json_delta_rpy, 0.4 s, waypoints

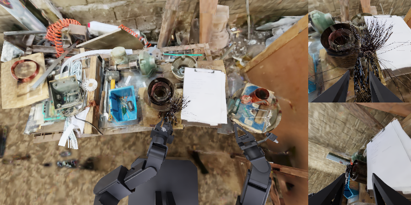R 444 -267 252, 90 42 -11, 12 -48 -87, 44. L 456 45 204, 84 -25 -48, -27 -96 1, 34. Camera 374 99 885, 25 1 -97, 4 -100 0

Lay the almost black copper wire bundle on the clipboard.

{"right": {"position": {"x": 16.4, "y": 75.7, "z": -40.0}, "rotation": {"roll": 27.8, "pitch": -1.8, "yaw": 3.6}, "grip": 0.45}, "left": {"position": {"x": 12.7, "y": -83.0, "z": 19.1}, "rotation": {"roll": 5.8, "pitch": -2.8, "yaw": -26.8}, "grip": 0.00}}
